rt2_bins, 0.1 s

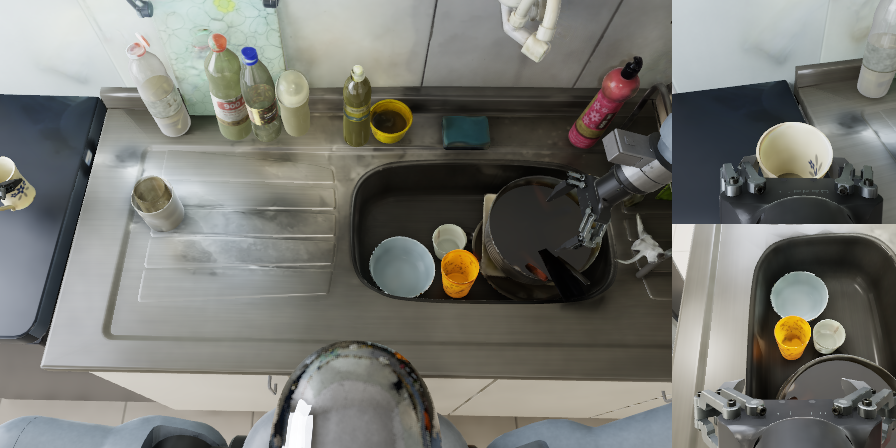R 443 -355 316, -6 40 -92, 100 0 -6, 102. L 537 722 295, 74 -19 -65, -25 -97 0, 72. Camera -1 3 1209, 44 4 -90, 4 -100 -3

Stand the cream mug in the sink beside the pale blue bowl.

0 128 128 128 128 128 128 0 131 124 134 128 126 127 134
